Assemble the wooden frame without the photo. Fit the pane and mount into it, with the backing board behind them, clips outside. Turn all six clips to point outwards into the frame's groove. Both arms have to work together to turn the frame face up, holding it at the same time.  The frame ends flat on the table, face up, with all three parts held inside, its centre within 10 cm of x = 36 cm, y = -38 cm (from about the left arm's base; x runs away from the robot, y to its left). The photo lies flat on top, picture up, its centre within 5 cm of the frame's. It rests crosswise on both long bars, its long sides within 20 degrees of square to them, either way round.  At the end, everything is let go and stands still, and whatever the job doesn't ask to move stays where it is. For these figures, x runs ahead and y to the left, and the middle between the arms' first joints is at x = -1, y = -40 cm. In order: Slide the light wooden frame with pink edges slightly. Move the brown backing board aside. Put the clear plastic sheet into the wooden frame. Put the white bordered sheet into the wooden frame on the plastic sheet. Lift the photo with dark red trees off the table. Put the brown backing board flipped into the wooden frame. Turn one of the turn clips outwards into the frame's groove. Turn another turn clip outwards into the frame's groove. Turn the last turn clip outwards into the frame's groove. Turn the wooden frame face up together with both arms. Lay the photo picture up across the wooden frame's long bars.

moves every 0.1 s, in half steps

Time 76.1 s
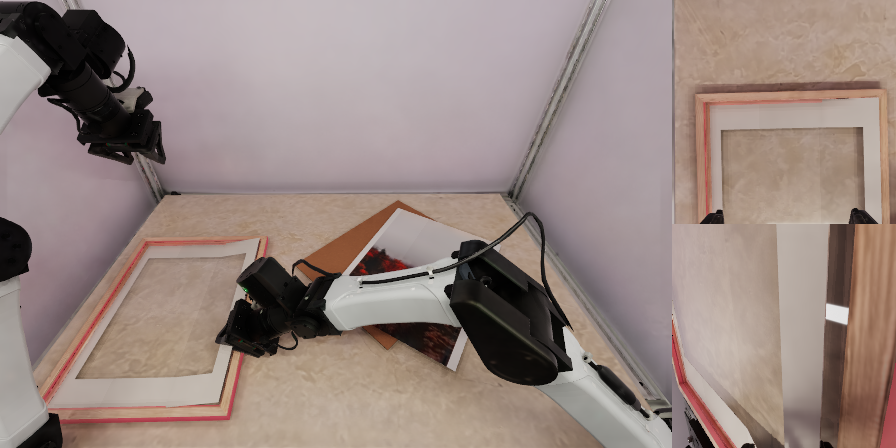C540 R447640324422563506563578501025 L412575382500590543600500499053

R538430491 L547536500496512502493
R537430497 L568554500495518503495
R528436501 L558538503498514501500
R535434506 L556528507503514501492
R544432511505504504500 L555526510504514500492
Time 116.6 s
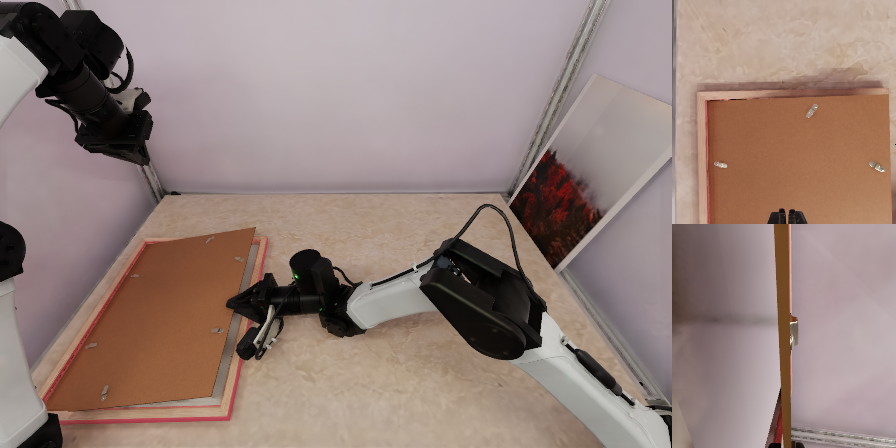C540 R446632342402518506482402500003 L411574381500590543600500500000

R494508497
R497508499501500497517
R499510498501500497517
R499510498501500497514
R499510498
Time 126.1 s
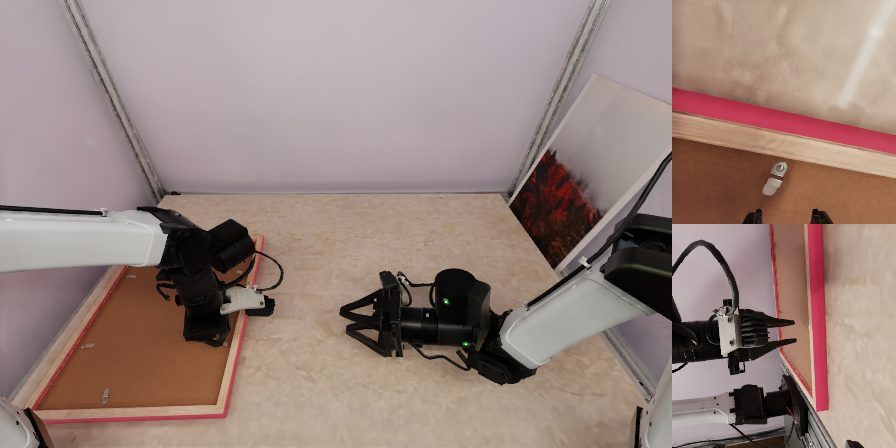C540 R503622324404519521519598496050 L445637325498600497535498406020

L507478510504340495500
L508480511505332497500
L507480514507328496500
L507482514507326496500
L508480516507324496500
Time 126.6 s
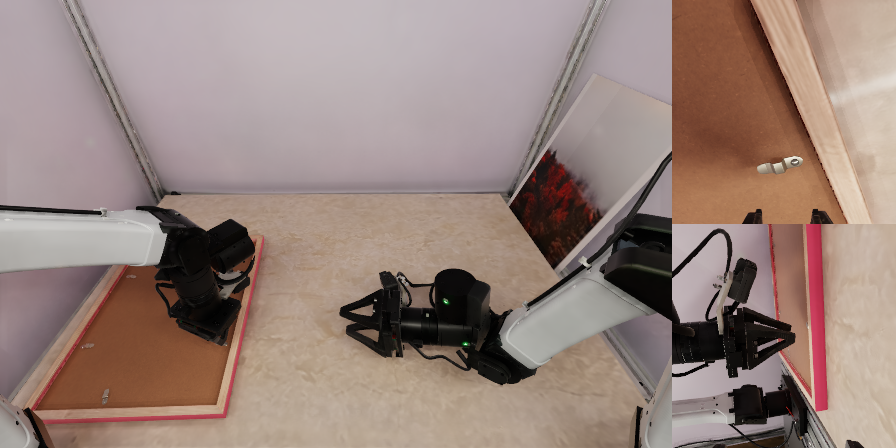C540 R503622324404520521519598496050 L445637325498600496596501473020

L510480515507322496500
L510482515507322496500
L510482515507322496500
L508482516507322496500
L508484516507334496500
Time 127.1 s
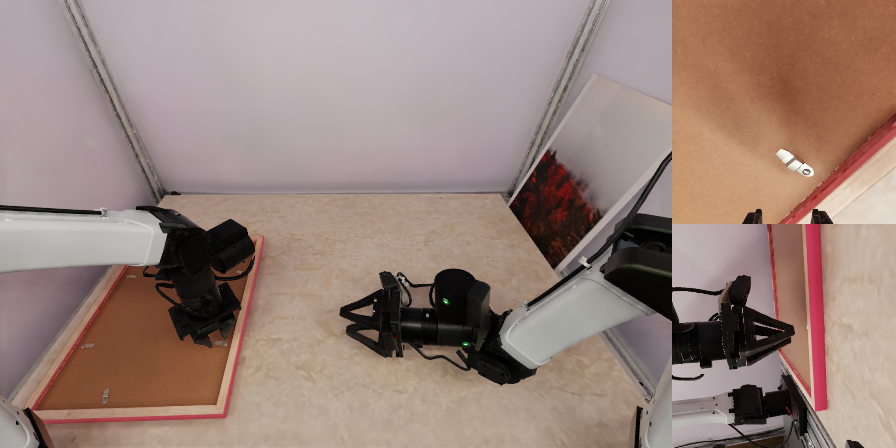C540 R503622324404520520519598496050 L445637325499600497575503567020

L508486516507346496500
L508494516507384496500
L507502517507418496500
L507510517508450498500
L506518515508470498500
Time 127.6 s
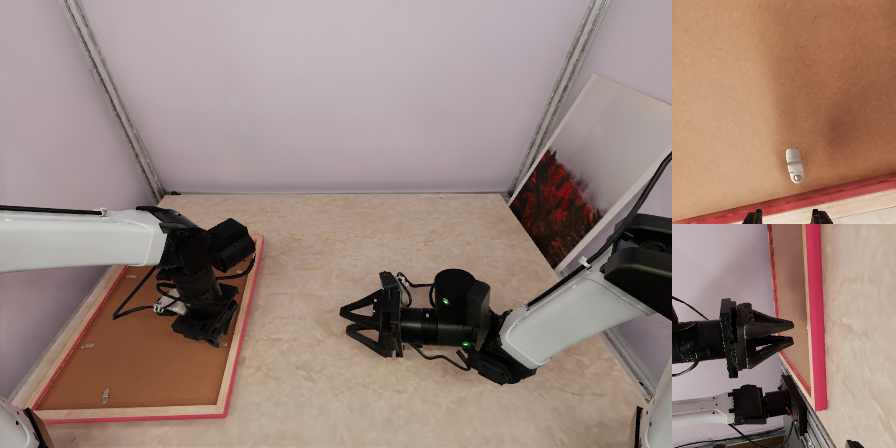C540 R503622324404520520519598496050 L446638326500600499527501596020

L501518511504484500500
L500514509503490501500
L500510509503494501500
L497508508
L497508506
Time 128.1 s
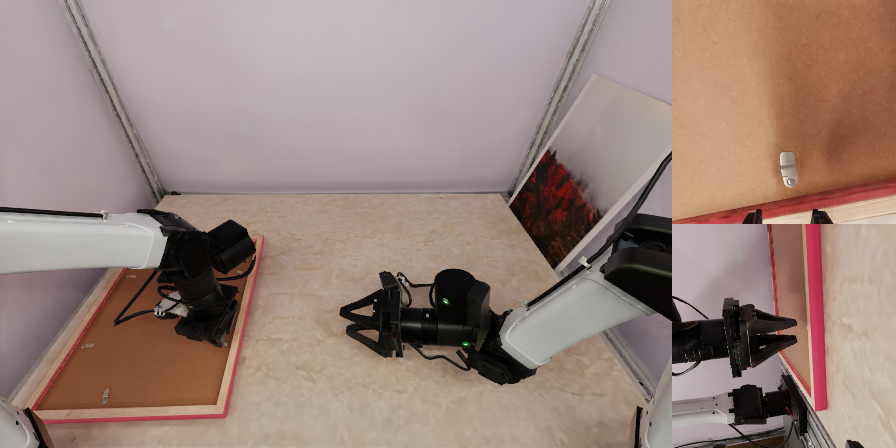C540 R503622324404520520519598496050 L447638327501600500523500597020

L496508505
L496508505
L495508503
L495504503
L495500503
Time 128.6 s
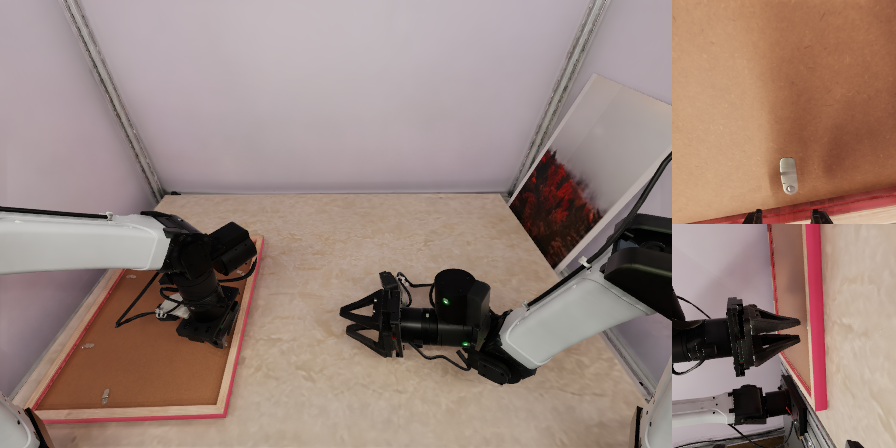C540 R503622324404520520519598496050 L447640327501600500522500598020

L496498505
L497498504
hold
hold
hold
